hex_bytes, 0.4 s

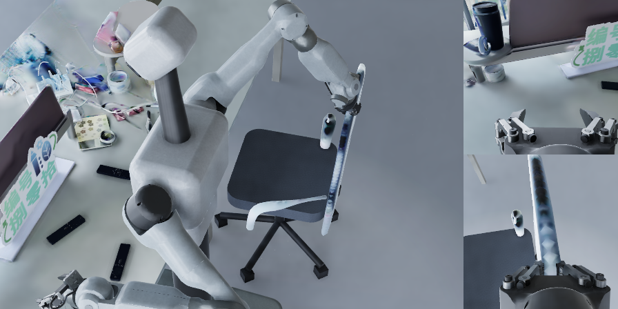R 436 1563 1753, 21 84 49, 92 0 -40, 18. L -536 1582 1010, -67 58 46, 56 0 83, 89. Camera 1811, 0 71 70, 100 0 0

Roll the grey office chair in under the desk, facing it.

9DF69193384B831795FFF800800800800800800000
